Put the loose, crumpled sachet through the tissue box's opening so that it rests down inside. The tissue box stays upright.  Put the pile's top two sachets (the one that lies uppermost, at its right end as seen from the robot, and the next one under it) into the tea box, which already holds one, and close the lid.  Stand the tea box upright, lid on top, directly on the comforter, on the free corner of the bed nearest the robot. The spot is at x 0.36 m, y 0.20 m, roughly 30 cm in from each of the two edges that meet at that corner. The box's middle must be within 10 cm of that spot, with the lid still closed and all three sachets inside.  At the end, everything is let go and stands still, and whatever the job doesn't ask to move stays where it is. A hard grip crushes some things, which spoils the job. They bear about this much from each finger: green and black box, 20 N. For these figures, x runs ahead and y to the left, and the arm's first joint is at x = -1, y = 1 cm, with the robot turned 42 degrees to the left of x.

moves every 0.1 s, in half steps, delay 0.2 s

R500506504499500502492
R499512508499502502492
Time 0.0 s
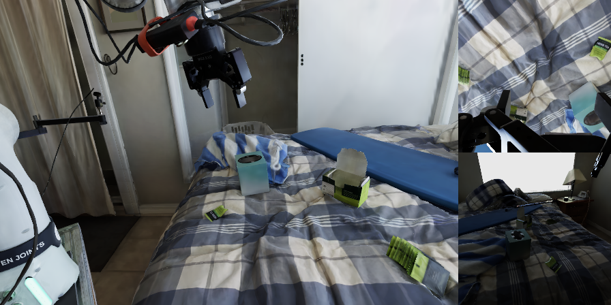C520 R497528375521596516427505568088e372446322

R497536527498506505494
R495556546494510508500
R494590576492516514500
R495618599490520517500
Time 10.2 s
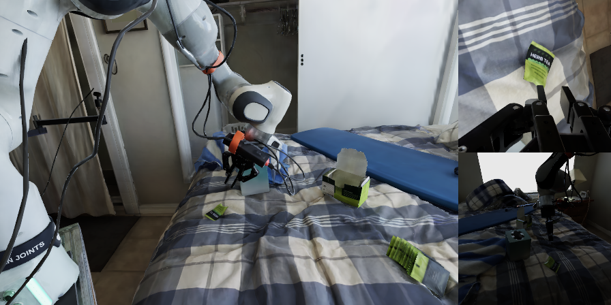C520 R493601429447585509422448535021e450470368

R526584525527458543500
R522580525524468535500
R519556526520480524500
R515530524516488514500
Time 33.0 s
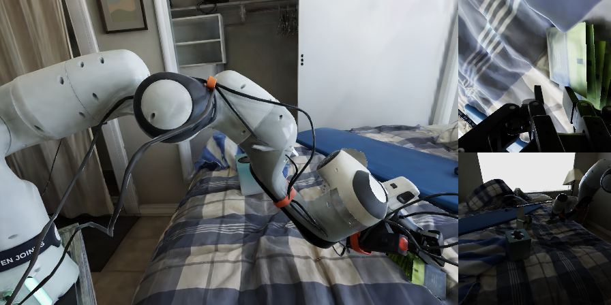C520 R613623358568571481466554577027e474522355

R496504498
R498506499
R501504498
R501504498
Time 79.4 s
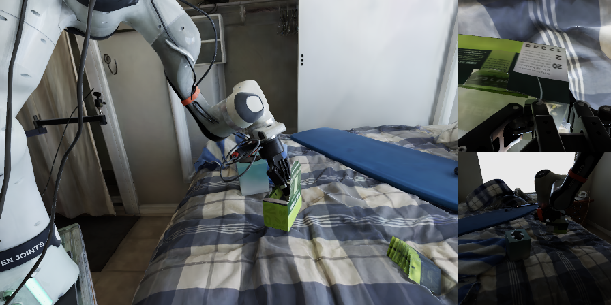C520 R537601408532590470554509584022e436468386

R397508431501534503500
R395520431501516503500
R398526434502508501500
R413532441
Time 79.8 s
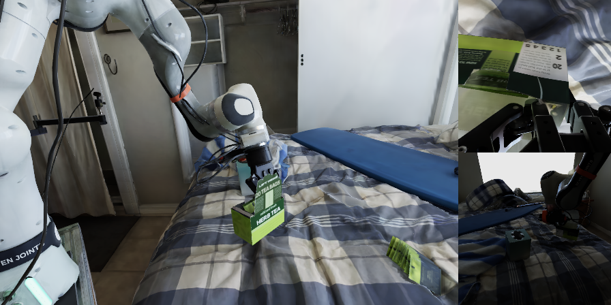C520 R522603396520591463575510565022e432464384

R425534448
R450530464
R472528479
R494524493
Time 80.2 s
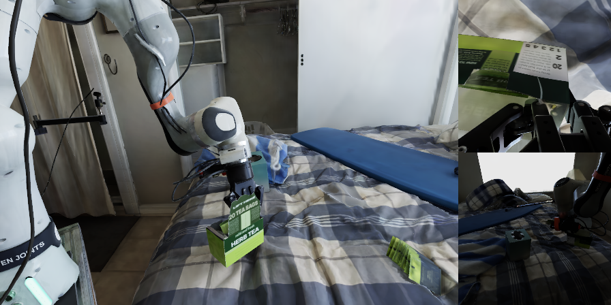C520 R507611386517591462577511563022e428460383

R511524500501498494500
R523516504499498493500
R528510506498498495500
R532504506498498495500
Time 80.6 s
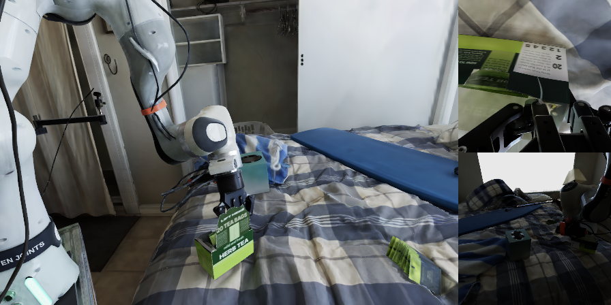C520 R501615383517592464577511563022e428461383

R533500509498498495500
R533498509498498495500
R532498508498498495500
R532498508498498495500
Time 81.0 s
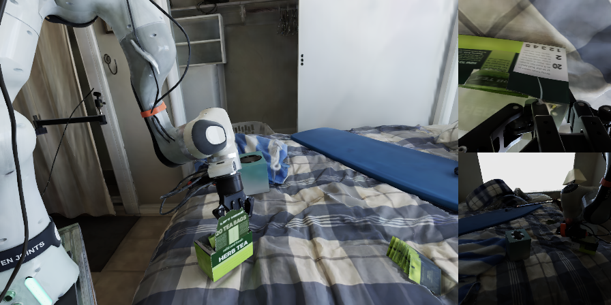C520 R500617383517592464577510563022e428461384

R526500505
R518502504
R508502501
hold
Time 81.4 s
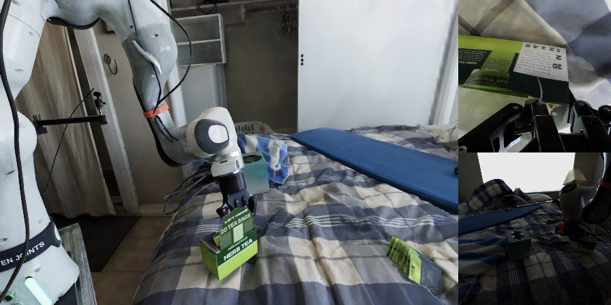C520 R504616384519591464577509564022e429462385

hold
hold
hold
hold
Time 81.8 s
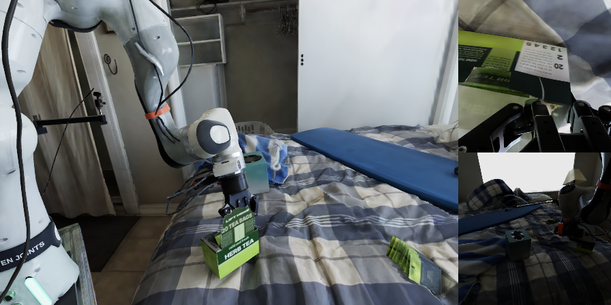C520 R505616384520591463576509564022e429463386

R496498500
R496498500
R496498500
R496498500
R496498500
R496498500499500502513
R496498500499500502513
R496498500499500502511
R496498500
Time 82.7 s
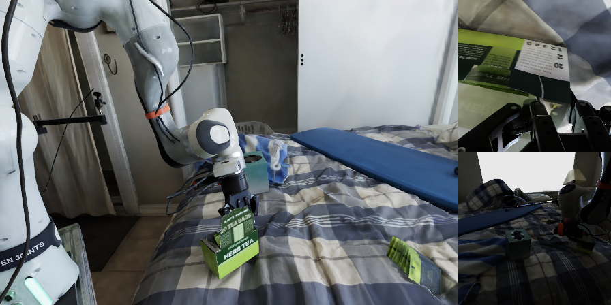C520 R505616384520591463577509564029e429463386

R496498500
R496498500
hold
hold
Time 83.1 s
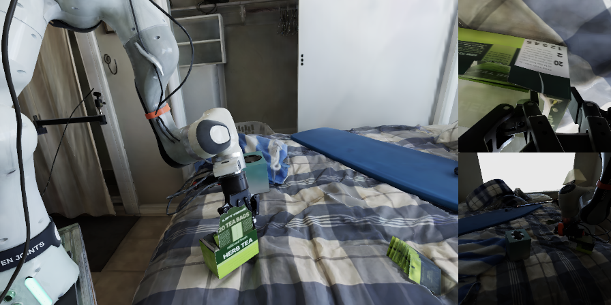C520 R505616384520591464577509564035e429463386

hold
hold
R495484506
R492470512
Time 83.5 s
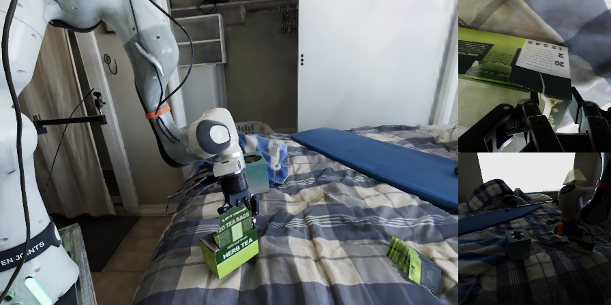C520 R505616384520591463576509564035e429463386

R489444524
R483422532
R484420530
R485424524
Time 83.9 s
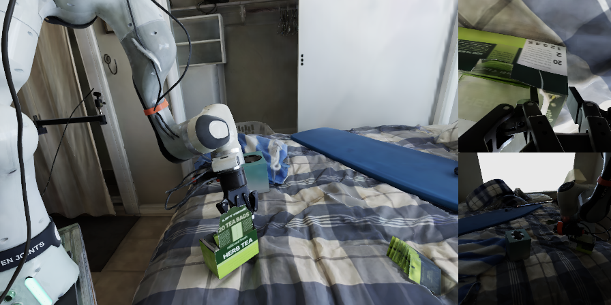C520 R504613386519591463576510564035e427461384

R490450508
R495474496
R500490489
R504498486
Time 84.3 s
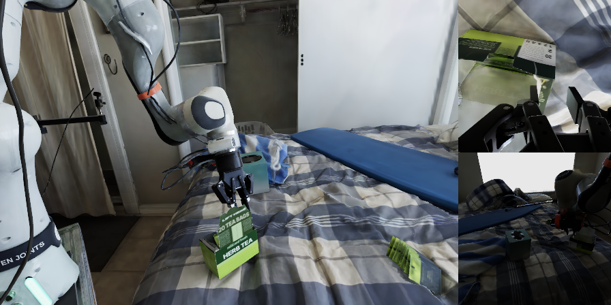C520 R501603391518591464576510564035e422455379

R506500487
R507498490
R509498491
R507498494
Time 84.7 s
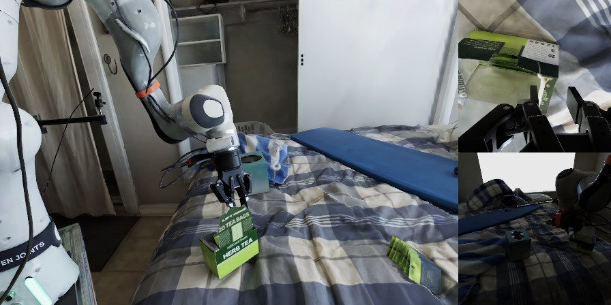C520 R500602390518591464577510563035e421454378

R504500500
hold
R500502504
R501502503
